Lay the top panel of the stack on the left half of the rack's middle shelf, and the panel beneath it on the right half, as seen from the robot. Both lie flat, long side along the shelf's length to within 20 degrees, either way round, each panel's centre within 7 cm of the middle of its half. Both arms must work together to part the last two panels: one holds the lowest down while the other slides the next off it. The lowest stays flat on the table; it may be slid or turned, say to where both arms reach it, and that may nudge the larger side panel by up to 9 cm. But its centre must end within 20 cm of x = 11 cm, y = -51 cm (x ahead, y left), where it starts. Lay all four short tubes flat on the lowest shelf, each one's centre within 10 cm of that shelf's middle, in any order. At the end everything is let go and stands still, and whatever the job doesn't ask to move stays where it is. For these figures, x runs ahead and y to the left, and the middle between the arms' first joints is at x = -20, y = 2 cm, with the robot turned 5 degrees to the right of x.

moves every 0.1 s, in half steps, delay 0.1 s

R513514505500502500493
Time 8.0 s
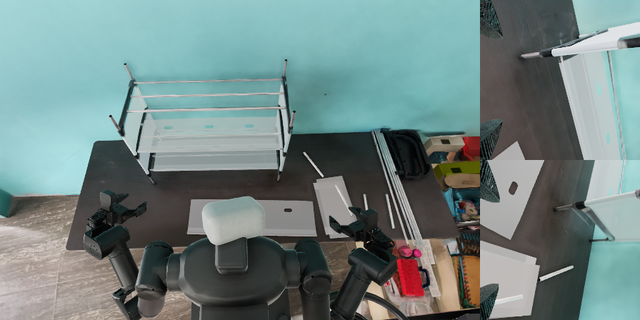C560 R597797352466556576592502540093e565779242 L379799372530560574593499462093e406787263

R529526510502502500493
R552550522504504501479
R569568529504506501482e538496515
R578580533502506502471e549494520
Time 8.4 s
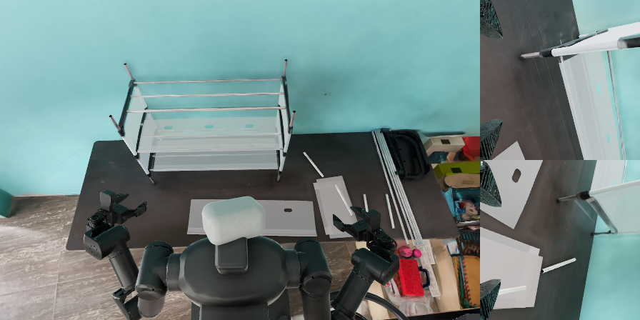C560 R606805356468554578593501537076e568780245 L379799372530560574593499462093e406787263

R579584528502506502479
R576580531503506504473
R572576532503506504481
R554554526502506502482e536498535
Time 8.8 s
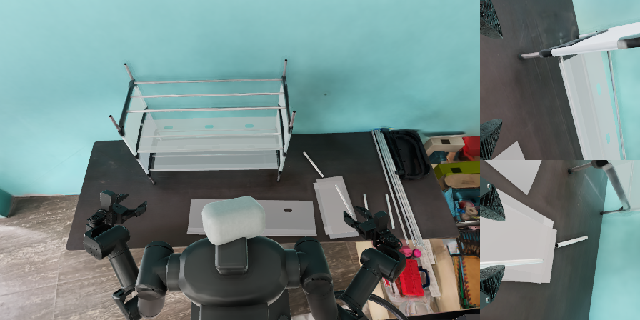C560 R622820361471552580594500534046e576780251 L379799372530560574593499462093e406787263

R536538517502504502490e527494521
R516518507500500500494
R507508503
hold
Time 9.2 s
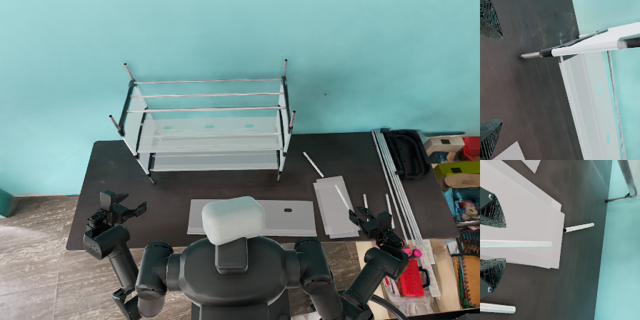C560 R626825363472551581594501533037e580779256 L379799372530560574593499462093e406787263

hold
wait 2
R498516511
R493530518
R489546527
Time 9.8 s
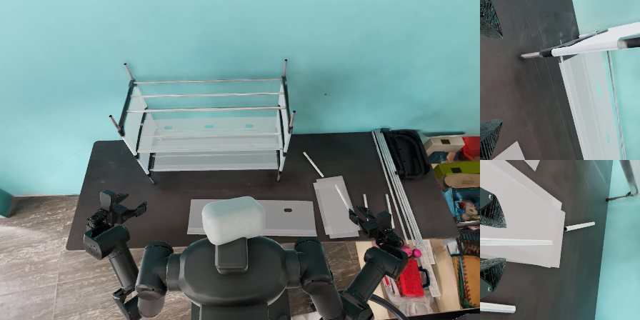C560 R626828365472551581595500533036e580780258 L379799372530560574593499462093e406787263

R488554533
R491548526
R493534516
R499516506500502500484
